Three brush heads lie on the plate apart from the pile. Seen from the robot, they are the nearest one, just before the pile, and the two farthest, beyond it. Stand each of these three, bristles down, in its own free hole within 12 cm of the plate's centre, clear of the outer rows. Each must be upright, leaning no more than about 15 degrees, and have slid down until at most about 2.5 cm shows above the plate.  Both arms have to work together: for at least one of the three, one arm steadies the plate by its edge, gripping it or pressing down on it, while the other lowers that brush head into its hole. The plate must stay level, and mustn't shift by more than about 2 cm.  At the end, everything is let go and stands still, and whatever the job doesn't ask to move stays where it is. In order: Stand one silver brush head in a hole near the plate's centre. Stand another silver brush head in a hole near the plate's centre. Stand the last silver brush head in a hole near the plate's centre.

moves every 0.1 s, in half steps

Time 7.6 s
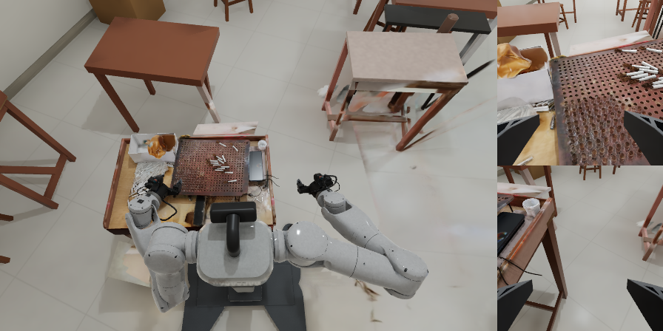C562 R565788385478560577596500527089e610709274 L408781382517555581597503477090e426773261

R481502501497492497460 L497506503500502500460
R462502503495484497460 L497510505500502500460
R439500505493474494460 L494512507498502500460
R428502507494468492464 L496512507498502500460
R447498507497476495476 L499508506500502500460
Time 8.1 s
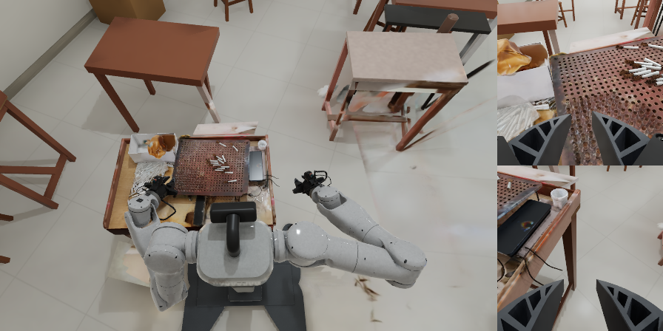C562 R554789385468565568590498544027e611710282 L406783383518556581597503476020e425773262

R449500506495476497489 L499508506500502500471
R436504507493470494500 L497510505500502500489
R449500508497478495500 L499506506
R449502506497476497500 L499510506499502498500
R437504505495470497500 L496512507498504500500
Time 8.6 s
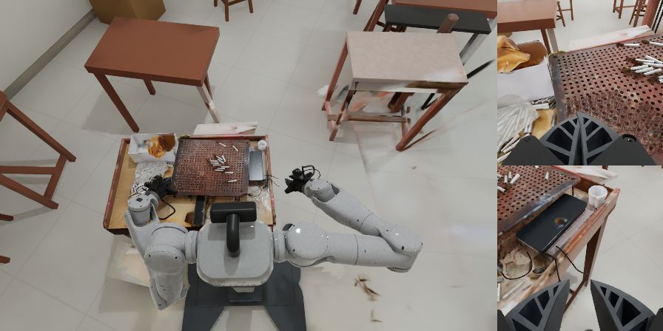C562 R540791386456570556578498563021e612711293 L405786384520557580597503474000e424773263

R449500508499478498500 L497510505
R447502507499476498500 L498512508500504500500e501506513
R437506505497468497500 L496518509e500506516
R449500508499476498500 L494514509499502498500
R449502508498476500500 L494516507
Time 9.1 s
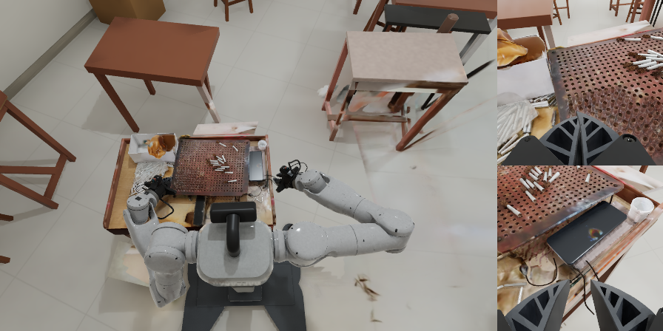C562 R527792387446572543562499579021e610712307 L404789385522557579596502472000e423774265

R437506505498470500500 L495518511498504500500
R451502506500478500500 L498514508
R449502506500476500500 L496514509500504500500
R436506507500468502500 L494518509500506500500
R449504508500476502500 L496514507
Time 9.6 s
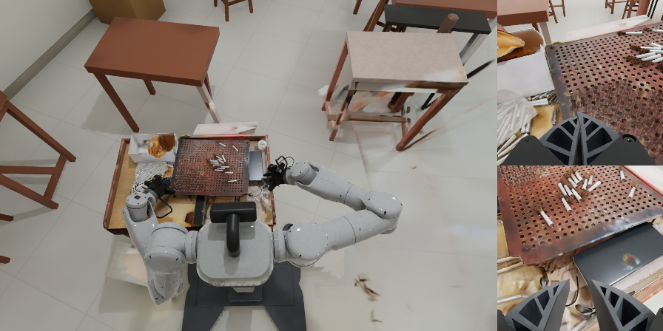C562 R512793387437572528541500591021e606713321 L403793387524558578595502469000e420774267

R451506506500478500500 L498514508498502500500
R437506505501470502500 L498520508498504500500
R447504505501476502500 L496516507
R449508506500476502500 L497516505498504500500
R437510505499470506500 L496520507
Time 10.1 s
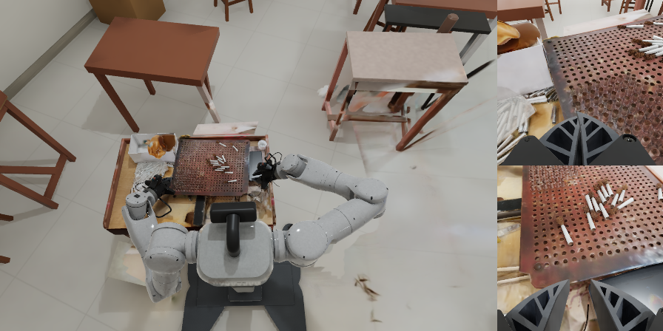C562 R499795388430571513519501598021e599714334 L402798389526559576594502466000e418774269

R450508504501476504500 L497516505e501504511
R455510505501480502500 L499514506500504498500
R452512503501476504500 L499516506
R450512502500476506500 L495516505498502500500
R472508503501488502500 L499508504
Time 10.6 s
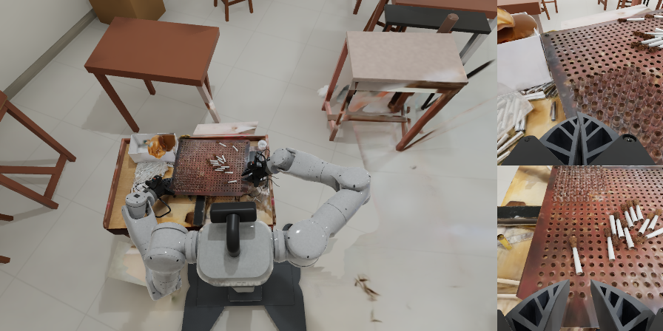C562 R488797389426568499500501600021e589717345 L401801390529559575593501464000e418774270

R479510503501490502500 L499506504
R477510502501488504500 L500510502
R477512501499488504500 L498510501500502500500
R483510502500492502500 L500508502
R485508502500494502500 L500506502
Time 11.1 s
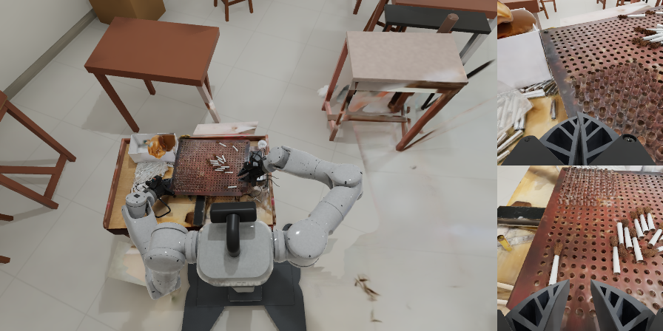C562 R483800389425566493491501600021e584719349 L401803390529560575593501463000e417774271

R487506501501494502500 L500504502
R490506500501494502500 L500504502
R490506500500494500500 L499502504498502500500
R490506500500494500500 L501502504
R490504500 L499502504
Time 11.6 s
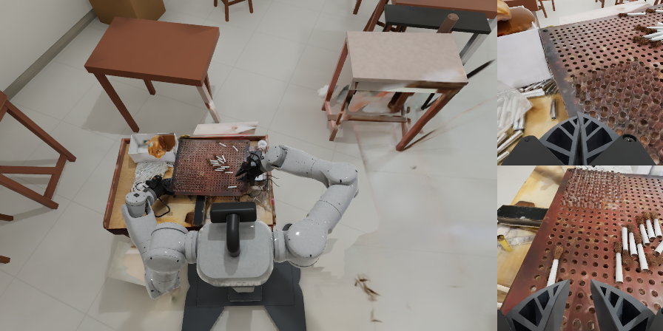C562 R480801389425565490487500599021e582720351 L400804390530560574593500462000e416774272

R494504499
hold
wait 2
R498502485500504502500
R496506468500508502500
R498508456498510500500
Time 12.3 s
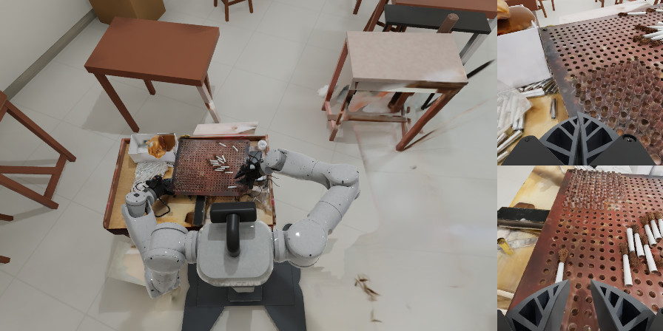C562 R479802386424564493490499600021e583721350 L400804390530560574593500462000e416774272

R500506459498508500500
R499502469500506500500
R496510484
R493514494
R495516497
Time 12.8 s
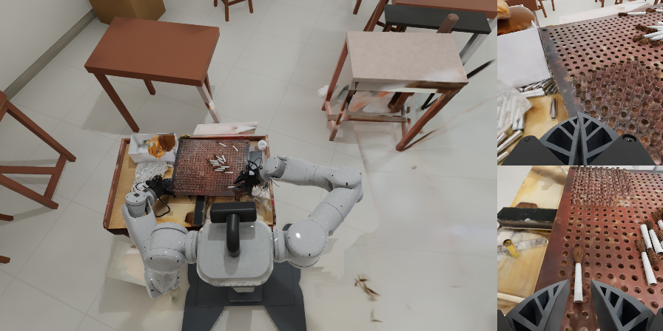C562 R478804381424564496494500600021e585721348 L400804390530560574593500462000e416774272

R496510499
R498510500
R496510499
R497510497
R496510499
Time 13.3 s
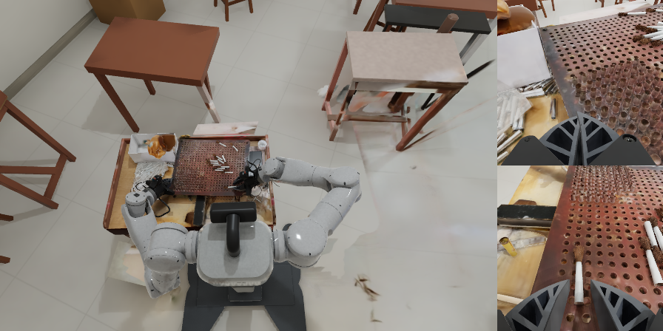C562 R478806381424564496494500600021e584723348 L400804390530560574593500462000e416774272

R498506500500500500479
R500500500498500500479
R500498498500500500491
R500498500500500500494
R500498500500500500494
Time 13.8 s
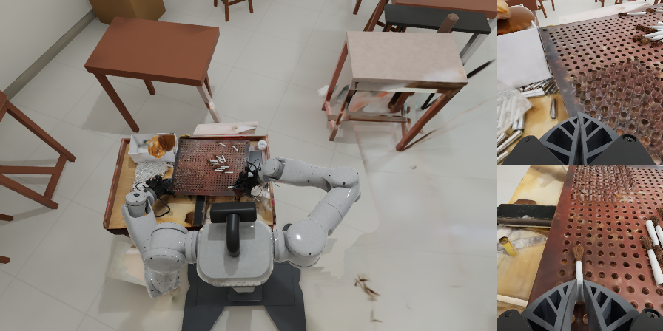C562 R477806381424564496494500600006e584722349 L400804390530560574593500462000e416774272

R502498500500500500494
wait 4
R495486505507502496494 L502502500
R487472509515504491494 L504504499502500500500
R468458521524504485494 L502506499
R455456530530504479494 L502508499
R465468518519500488494 L500506498
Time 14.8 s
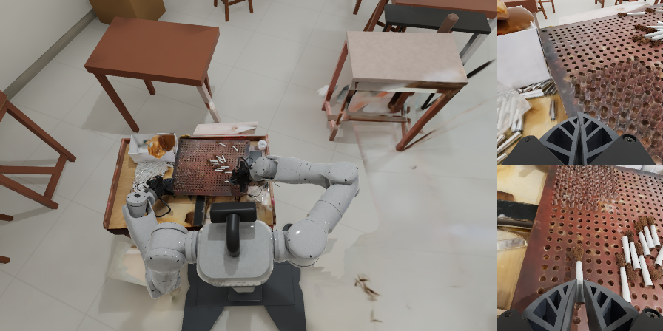C562 R472800386432573510497484599006e581718351 L401805391530560575593501462000e417774272

R463472516519500488494 L500504498
R465476526523504481494 L500504498
R458468519519500488494 L500506498
R469474515515500489494 L500506498
R478478515514502487494 L500506498
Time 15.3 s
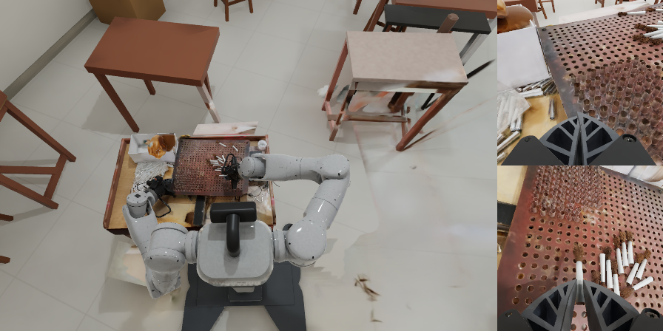C562 R466794391443579524497469595006e573715356 L401806391530559575593501462000e417774272

R474476512513500491494 L500504498
R479482509510500492494 L499504498
R484486508508502494494
R486486507507502496494
R493492504529462484494 L500504500
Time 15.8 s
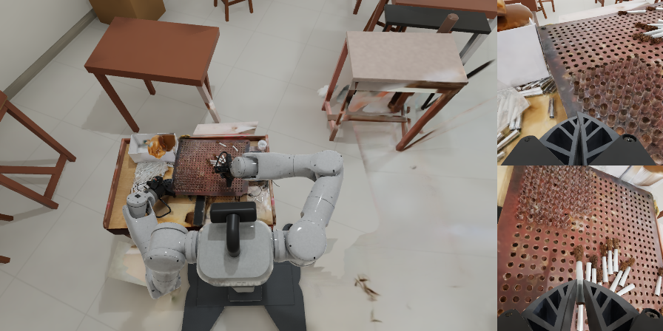C562 R462790394448580530491459591006e567711359 L401806391530560574593501462000e417774271

R496496501548424471494 L500504500
R504502501556414464494 L500506500
R504504499556414464494 L500506500
R505506497556414464494 L500506500
R504504499558414465494 L500504500
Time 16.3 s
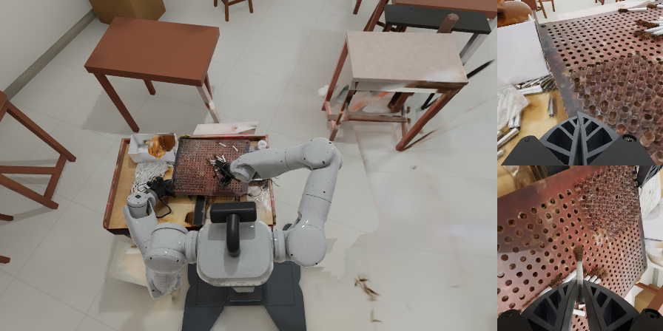C562 R461790394448580530425440528006e557692360 L401807390530560574593501462000e418775271

R504504499557412463494 L500504500
R502504499557412463494 L500504500
R502502500558414465494 L502504500
R504504499556414466494 L502504500
R505504497554412464494 L500506500
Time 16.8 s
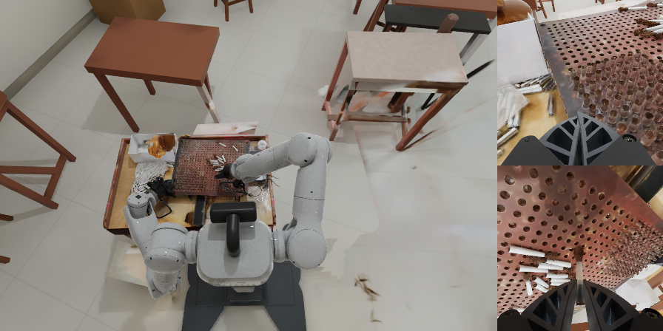C562 R461790394448580530426475437006e544678358 L401808391530559575593501462000e418775271

R504504499556414464494 L500506500
R504504501534450480494 L500506500
R504504501508486492494 L500506500
L500506498
L500506498
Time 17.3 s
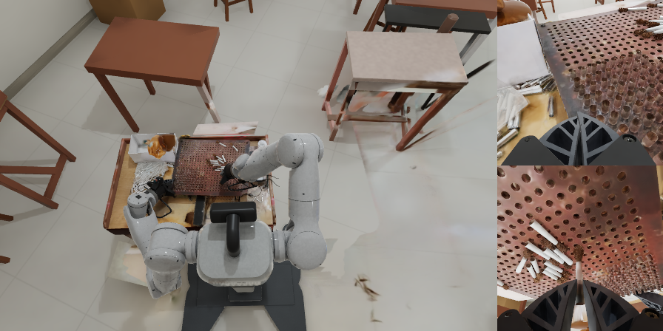C562 R462790394449580531446498416006e536673355 L401808391530559575592501462000e418775272

L500506498
L500506498
L500506498
L500506498
L500506498
L500506498
L500506498
L500506498
L500506498
R500508500 L500506498
R500516498501502502494 L500506498
R500522498 L500506498
R503524497 L500506498
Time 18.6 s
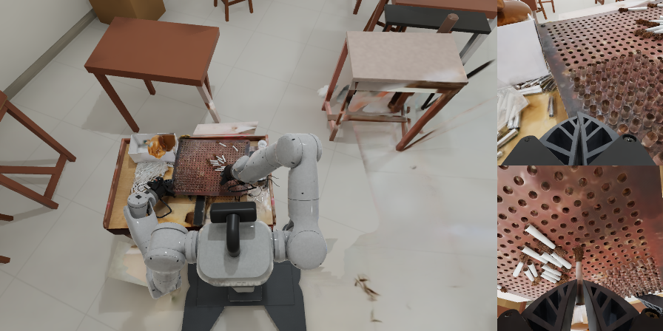C562 R462793394448580531446498416006e536675356 L401808391530559575592501462000e418775272

R502526500 L500506498
R502530500 L500506498
R502536499 L500506498
R502536499 L500506498
R500528498 L500506498
